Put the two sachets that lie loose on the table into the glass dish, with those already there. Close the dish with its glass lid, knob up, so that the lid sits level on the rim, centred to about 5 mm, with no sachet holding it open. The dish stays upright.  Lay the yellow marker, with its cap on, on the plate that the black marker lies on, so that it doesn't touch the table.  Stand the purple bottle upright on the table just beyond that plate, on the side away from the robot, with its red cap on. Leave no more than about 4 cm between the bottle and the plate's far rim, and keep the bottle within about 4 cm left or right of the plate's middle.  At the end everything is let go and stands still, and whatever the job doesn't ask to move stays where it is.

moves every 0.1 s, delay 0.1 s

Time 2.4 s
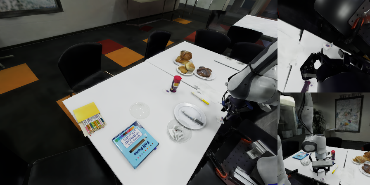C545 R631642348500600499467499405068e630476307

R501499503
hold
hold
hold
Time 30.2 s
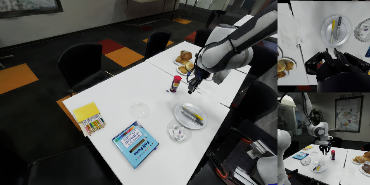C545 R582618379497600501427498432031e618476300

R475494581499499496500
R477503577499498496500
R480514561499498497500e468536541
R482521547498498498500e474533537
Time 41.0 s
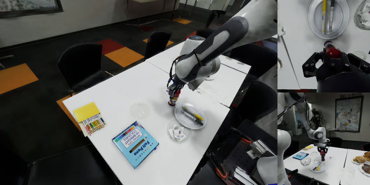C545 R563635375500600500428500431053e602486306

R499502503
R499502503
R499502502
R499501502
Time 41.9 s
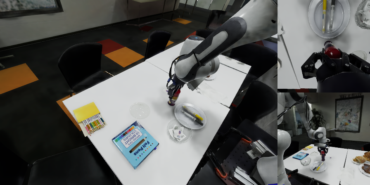C545 R562636376500600500428500431065e601487306

R500497499500501500505
R499495499
R500494498
R500495498
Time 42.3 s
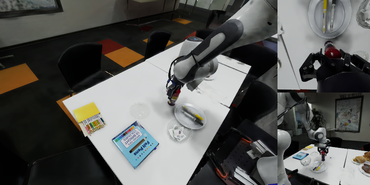C545 R562637376500600500428500431075e601488307

R501495497
R501495497
R501496497
R502497497
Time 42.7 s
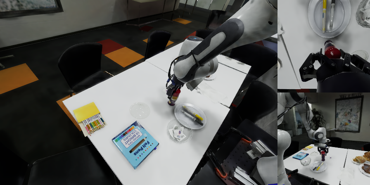C545 R562636377500600501427500431075e601488307

R503499496
R503500496
R503490497
R502479498
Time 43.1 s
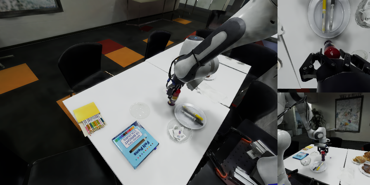C545 R562636376500600501427500431075e602486305

R501461499
R501447499500499500500
R501432500500498500500
R502422500500497500500
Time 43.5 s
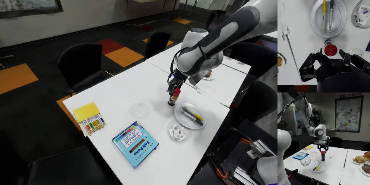C545 R562626377500600501427500431075e606483302

R501449519500497500500
R500479539500497500500
R499518556500497499500
R498546568500495498500
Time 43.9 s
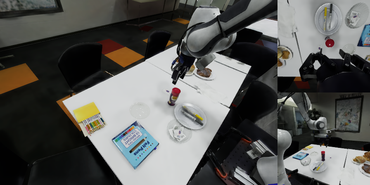C545 R562609381498600501428499430075e614478299

R494569564499495498500
R491583557499495498500
R488584542500495498500
R488579530501496499500
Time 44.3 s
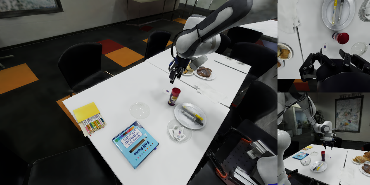C545 R564626396500600499429500429075e603489310

R488564521501496500500e479545536
R489549516501497502500e488535529
R491531515501497502500
R493518514501498502500
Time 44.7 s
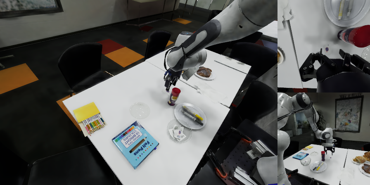C545 R563640398502600499430501428075e597498317

R493511512501497502500
R493509510501497502500
R494509509501497502500
R495510509500498502500
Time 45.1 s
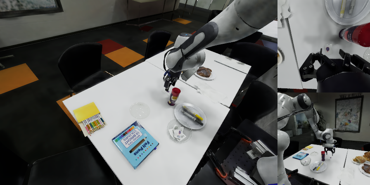C545 R562642399502600500431501428075e597500319

R496509508
R497508506
R497505504
R498502501
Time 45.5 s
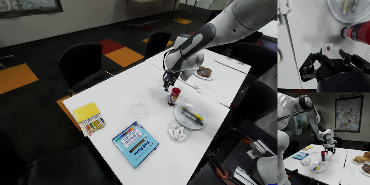C545 R561644401500600500432500427075e597501321

R498499499
R499498499
R500498499
R501498498
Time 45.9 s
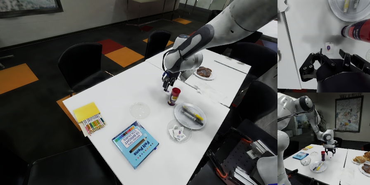C545 R560644401500600500432500427075e597502321

R501498498
R501498498
R501498498
R501498498
R501498498
R501498498
R501498498
R501498498
R501498498
R502499498
R502499498
R502499498
R502499499
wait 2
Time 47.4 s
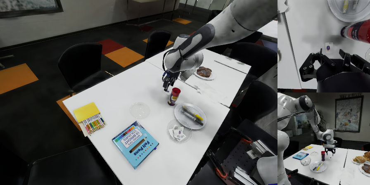C545 R561644401500600500432500427075e597502321

hold
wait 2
R499504501500498500489
R499506502500496500489
R498509502500495500492
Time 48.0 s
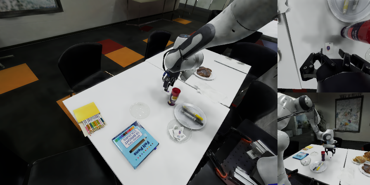C545 R561644401500600500432500426063e597502321

R498511503500494500500
R497514504500494500500
R496516504501494500500
R495517506501494500500
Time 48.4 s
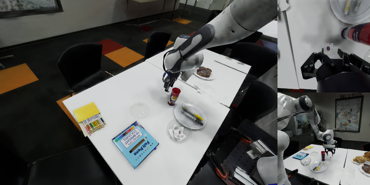C545 R561645400500600499436500423064e596502321

R495518508501494501500
R495518510501494501500
R495518511501495501500
R495518511501496501500
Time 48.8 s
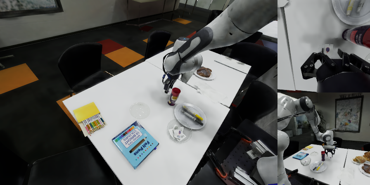C545 R561647400501600499439500421064e596503322

R494516511
R494516510
R494515510
R494514510
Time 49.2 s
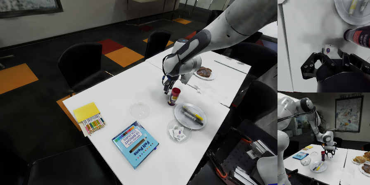C545 R561650400501600499440500420064e595505323

R494514510
R494514510
R494514510
R495514510
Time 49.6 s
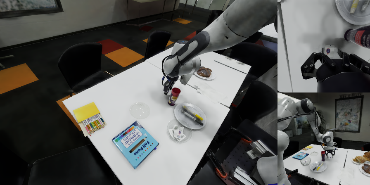C545 R561651400501600499440500420064e595506323

R495513510
R495513510
R494513510
R494514510
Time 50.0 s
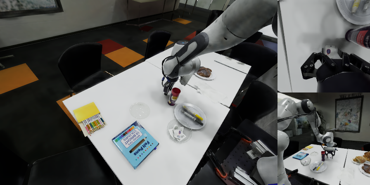C545 R561652400501600499441500420064e595507324

R494514509
R494514509
R494514509
R494514509
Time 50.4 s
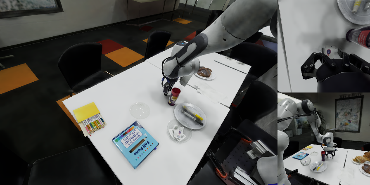C545 R561653400501600499441500419064e595507324

R494516509
R500500500500500500500
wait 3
R500500500500500500475
R500500500500500500475
R500501500500500500478
R501503499500500500488
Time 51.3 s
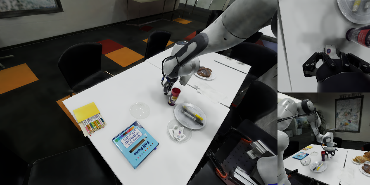C545 R561652400501600499441500419045e595507324

R502504499
R502504499
R502504499
R502504499
R502504499
R502504499
R502504499
R502504499
R502504499
R502504499
R502493499
R502482499
R501462499
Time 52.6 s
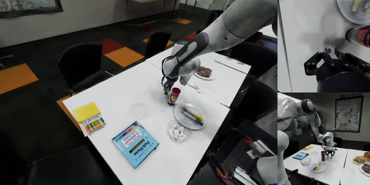C545 R561652400501600499441500419039e595506323

R500442500
R500421500
R500408498
R501405486
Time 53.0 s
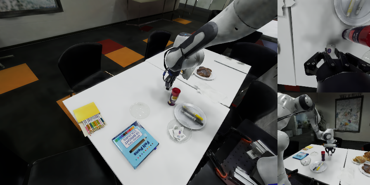C545 R561636402501600500442500419039e600497318

R501407475
R501428450
R501448431
R501475415
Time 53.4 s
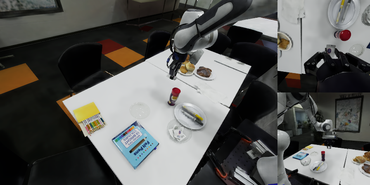C545 R560613393501600500441500419039e608484307

R502492408
R502502409
R502506411502501502500
R501506413502501503500
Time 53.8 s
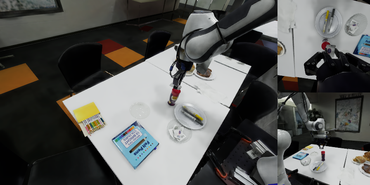C545 R560613369503600498442500419039e615476297

R500504414502501503500
R499506415502502503500
R498508417502502503500
R498523427502502503500
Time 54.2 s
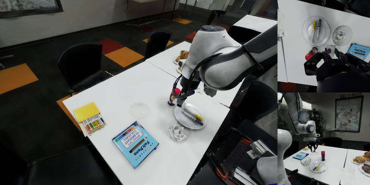C545 R561618343503600499442501419039e621472289

R498536436502502503500
R497546457502502503500
R496552474501502502500
R494547491
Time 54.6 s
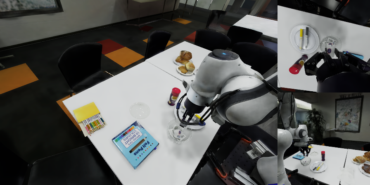C545 R562630321500600500442500419039e618473286

R492541502
R491529508
R489520511e477515516
R488512511e485511513
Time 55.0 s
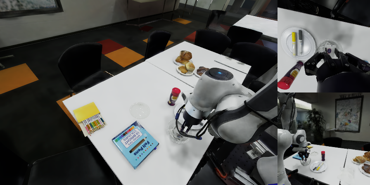C545 R563640319501600500441501419039e609477289

R488508511
R489505510
R489503509
R489502509
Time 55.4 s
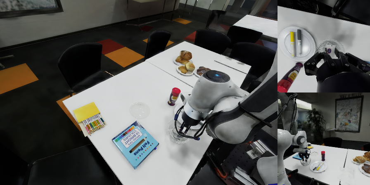C545 R563641319501600499441500419039e607478291

R489501509
R489501509
R491502508
R494502505
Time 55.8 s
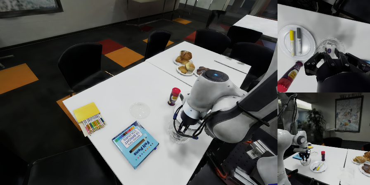C545 R561641321500600500441500419039e606479291

R497502503
hold
hold
hold
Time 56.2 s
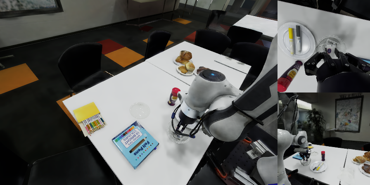C545 R560642322500600500441500420039e605479292

R501499499
R501499499
R501499499
R501499499
R501499499
R501499499
R501499499
R501499499
R501499499
R501499499
R501499499
R501499499
R501498500
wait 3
R501498500500500500522
R501499500500500500522
R501499500500500500519
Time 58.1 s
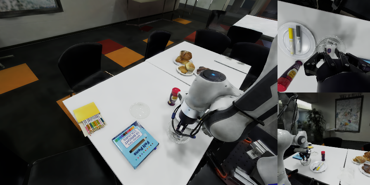C545 R560642322500600500441500419046e605479292

R500500500500500500509
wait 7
R499491501
R499481501
R493465506
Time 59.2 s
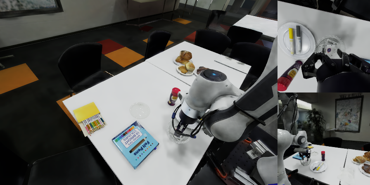C545 R560641322500600501441500419060e606478291

R488452508
R472450519
R457452528
R445469538
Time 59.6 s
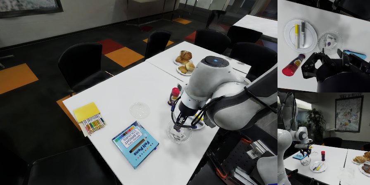C545 R554628327498600501442500418060e613475289

R438486545500502498500
R434504549500502497500
R432518551499502496500
R432528552499502496500
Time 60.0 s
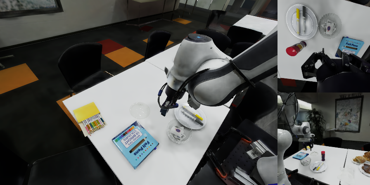C545 R539620337497600502442500419060e611476290

R431533551498501497500
R436535545498501497500
R441534539497500498500
R453532528497500498500
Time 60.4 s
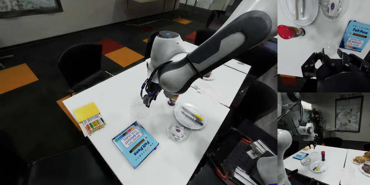C545 R521626353499600503441501419060e596487298

R463530519497500498500
R476523510497500499500
R484517504
R489512500
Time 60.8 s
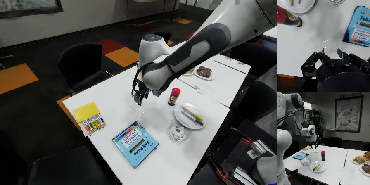C545 R513632359499600502441502419060e590494302

R492508498
R493507497
R494507496
R495507497
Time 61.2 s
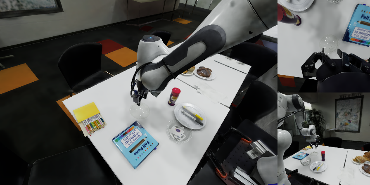C545 R513632359499600502441501419060e589496302

R496506499
R498504500
hold
hold
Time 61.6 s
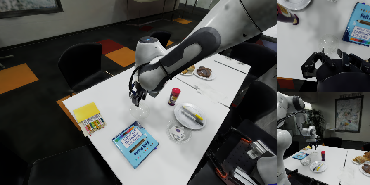C545 R511634358500600500441500419060e587497303

hold
R501498499
R501498499
R501498499
R501498499
R501498499
R501498499
R501498499
R501498499
R501499499
R501499499
R502499499
R502499499
R502500499
R502500499
R502500499
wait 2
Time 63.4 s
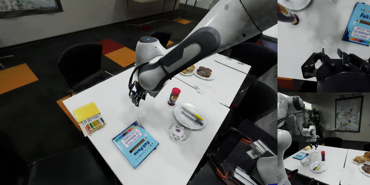C545 R511634358500600500441500419060e587497303

hold
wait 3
R500508501
R500516500
R500519500
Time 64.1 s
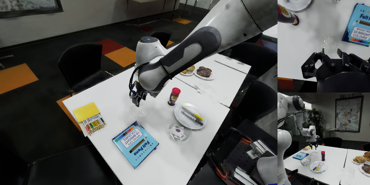C545 R512634358500600499441500419060e588497303

R498521501
R496519503
R495517504
R494514505
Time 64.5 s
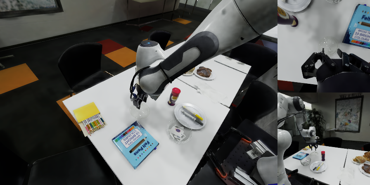C545 R513637357501600499441500419060e587498304

R494512505
R493510505
R493509505
R493509505
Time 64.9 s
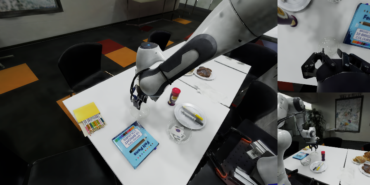C545 R514639357501600499441500419060e586499304

R493508505
R493508505
R494508504
R494506504
R495503503
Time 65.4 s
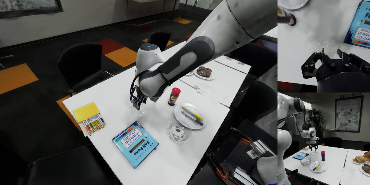C545 R513640357500600500441500419060e586500304

R497500502
R498499501
hold
hold
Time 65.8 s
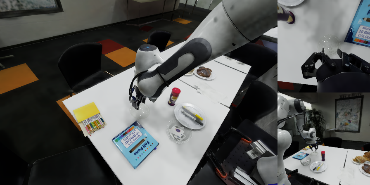C545 R512641358499600500441500419060e585501305

R502499499
R502499499
R502499499
R502499499
R502499499
R502499499
R502499499
R502499499
R502499499
R502499498
R502499499
R501499499
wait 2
R501499499500500499460
R501499499500500499460
R500499500501500500460
